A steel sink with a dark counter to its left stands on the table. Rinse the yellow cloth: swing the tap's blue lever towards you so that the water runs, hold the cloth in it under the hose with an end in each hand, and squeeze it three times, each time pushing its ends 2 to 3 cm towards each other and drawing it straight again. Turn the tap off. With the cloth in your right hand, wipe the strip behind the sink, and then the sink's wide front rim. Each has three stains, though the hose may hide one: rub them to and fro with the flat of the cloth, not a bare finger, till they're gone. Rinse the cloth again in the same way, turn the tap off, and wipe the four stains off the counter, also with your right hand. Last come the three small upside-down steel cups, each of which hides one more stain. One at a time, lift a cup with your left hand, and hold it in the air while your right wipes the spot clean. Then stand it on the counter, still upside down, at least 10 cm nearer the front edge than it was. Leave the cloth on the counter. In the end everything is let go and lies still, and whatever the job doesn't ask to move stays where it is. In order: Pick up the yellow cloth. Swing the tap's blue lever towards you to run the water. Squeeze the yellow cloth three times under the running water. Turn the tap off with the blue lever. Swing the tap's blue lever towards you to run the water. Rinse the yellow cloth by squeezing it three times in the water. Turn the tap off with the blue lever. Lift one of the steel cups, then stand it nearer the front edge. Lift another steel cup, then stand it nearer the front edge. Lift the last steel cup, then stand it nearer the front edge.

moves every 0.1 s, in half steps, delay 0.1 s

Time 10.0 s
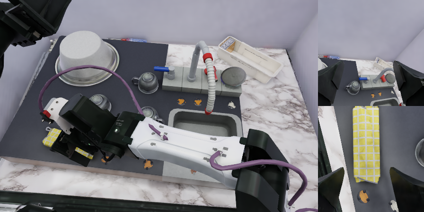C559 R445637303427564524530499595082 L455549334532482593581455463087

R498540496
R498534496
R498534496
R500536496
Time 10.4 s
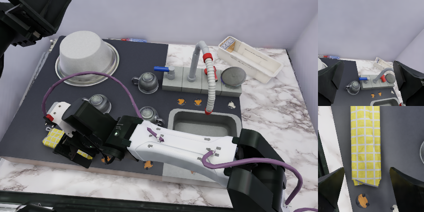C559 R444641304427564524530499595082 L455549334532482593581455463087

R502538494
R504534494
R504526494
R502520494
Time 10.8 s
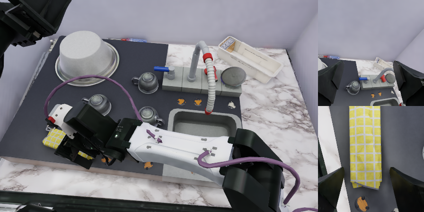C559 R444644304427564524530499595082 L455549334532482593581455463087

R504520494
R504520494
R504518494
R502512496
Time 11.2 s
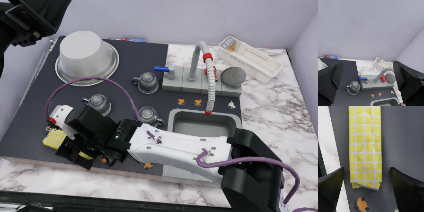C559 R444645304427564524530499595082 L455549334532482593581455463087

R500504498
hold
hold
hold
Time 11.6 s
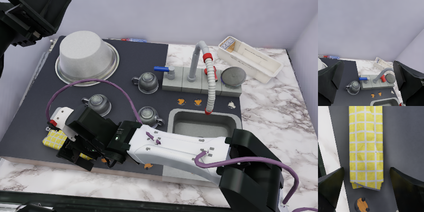C559 R445646303427565523530499596082 L455549334532482593581455463087

R500500500500500500460
R500500500500500500460
R500500500500500500460
R500500500500502500460
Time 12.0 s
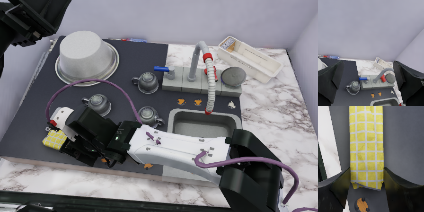C559 R444646303427565523529499596057 L455549334532482593581455463087

R500500500500502500460
R500500500500502500460
R500484500 L506508504500504504500
R500468500 L512518509500508508500
R504438500 L523534517503514516500
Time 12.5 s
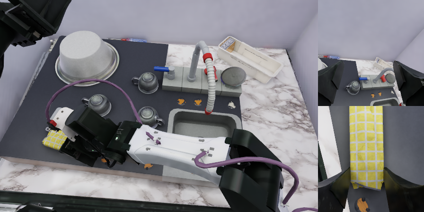C559 R444646303427565523529499596057 L455550334532482593581455463087

R508410500 L533546524503522524500
R510392500 L535544524507524526500
R528380499502500506490 L537540524509526528492
R550378494502500506490 L537536522513528529492
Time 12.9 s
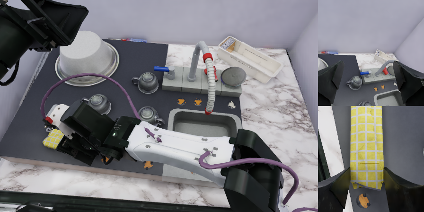C559 R445643303428566522529499596057 L459557338540487591581459458087

R562376493502498508490 L535532520515528529494
R578386490503498512490 L533534522514528531500
R591412487502496510490 L533534520514528531500
R606438491502496508490 L533534520514528531500
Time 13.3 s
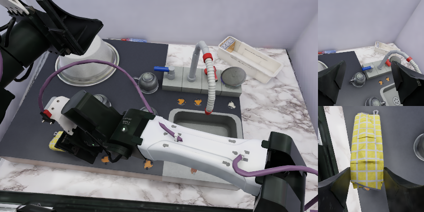C559 R451630300427564521527500596057 L465565342554492584579470447080

R576448500502498508490 L523520513513522523500
R570446501505498512490 L523518513515522521493
R570442497507496516490 L523518513515522523493
R588448492505494514490 L527526519515526525495
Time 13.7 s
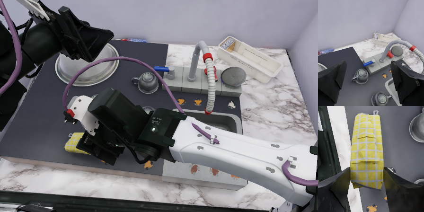C559 R464628298427565520527500596057 L469571344563497577575479438076

R568442499507496516490 L521520515513520521500
R564434501507496520490 L523516515513522521500
R568442497507496518490 L523508513517524523500
R586454490507494516490 L529512517517526525500
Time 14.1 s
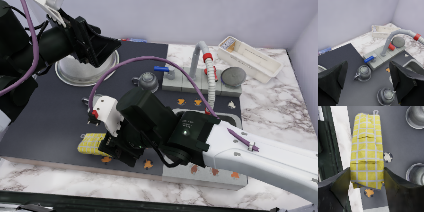C559 R476625296425563519525501597057 L472579347571503571571487430074

R568452495507496514490 L523510513513522521500
R566450495507494514490 L525516511511522521493
R570454493505494514490 L526518509511524523493
R589468486503494512490 L533522512511528527495
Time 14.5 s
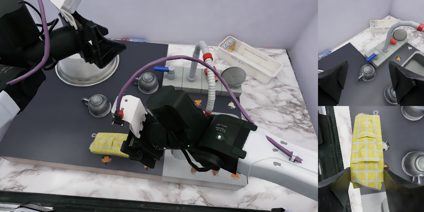C559 R486621295422559519524500597057 L475583351576508564565496424070

R574470488502496510490 L526520509509524522500
R573468484504494508490 L528526507507526522500
R575472482502492508490 L530528505507528524500
R595484481500494506490 L537528510509530526500
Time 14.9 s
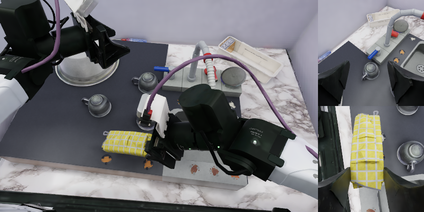C559 R497618295419555520523499597057 L478588354580515558558504418067

R579486482500494504490 L532522504507526522500
R575486480500494506490 L532530502505526522493
R575492478500494506490 L530532503505528524493
R593502477498496504490 L534532508507530526495
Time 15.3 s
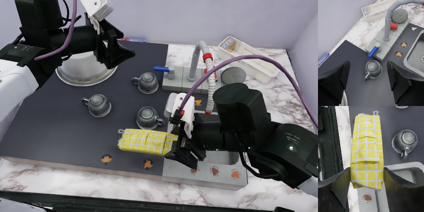C559 R509616294417552521523498597057 L482593357584523550548511413063

R575498482 L530528503505526520500
R571500482498496506490 L530534501503526520500
R571512484498498506490 L532536500503528522500
R585524486496502506490 L536536508505532524500
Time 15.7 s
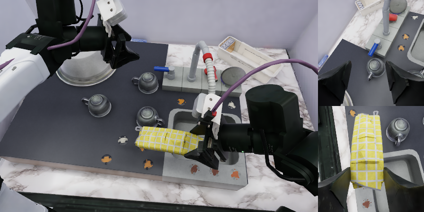C559 R521616295416549524526497596057 L485599360585531542538517409061

R565514485496500506490 L530530503503526520500
R553518487498500508490 L530538499501528520492
R550528496498502510490 L530540499501530522492
R558542503496508510490 L536540504503532524494
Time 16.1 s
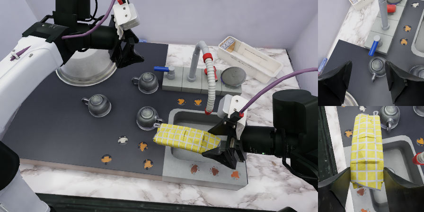C559 R532620297417547530532498595057 L489604363585540534527522406056

R561540523500514510490 L540556506503534526500
R546530530503510512490 L538566502499532526500
R532524532505506512490 L534562502499530524500
R520512537506502510490 L526554501499524520495
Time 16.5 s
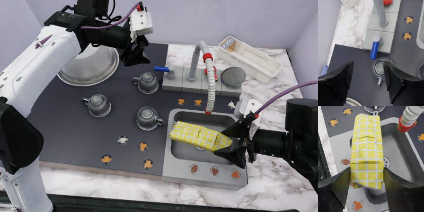C559 R543628302420546538543501590057 L495612367584549523511527404053

R510502536506500508490 L518546499501518516495
R504492532508498508490 L514538495499512512500
R501490528506496508490 L512528497500510508500
R503488524506498508490 L512520499500508506500
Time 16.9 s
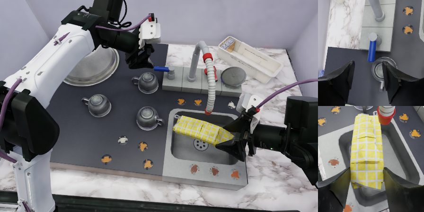C559 R545632307420545540546501589057 L498620368582555517502527404048

R503488518504498506490 L512516497500508506500
R501484516506496506490 L510514498500506504500
R499482516504496506490 L512514497500506502500
R499480518504496506490 L512516497
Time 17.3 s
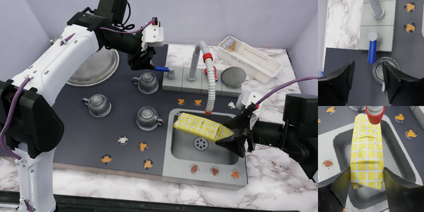C559 R546633310420545541546501589057 L499622369581557516500528404048

R501476518506496506490 L510518498
R501470516508496506490 L510516498
R499466512508496506490 L510514498
R498464510508496506490 L508512496
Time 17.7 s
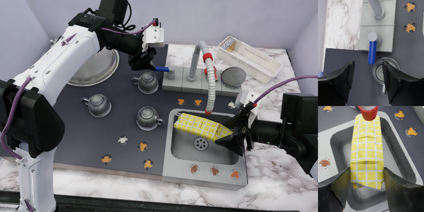C559 R546635311420546540546503589057 L499623369581557516500528404048

R496462510508498508490 L508512496
R496462508508498508490 L508512496
R496464508508498506490 L508512496
R498468506506498506490 L506508496
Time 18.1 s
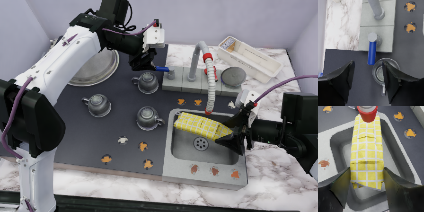C559 R546634312420545540545502589057 L500624369581557515499528404048

R498476504504498504490 L502504496
R500488498
R500498494
R500502494 L500494498
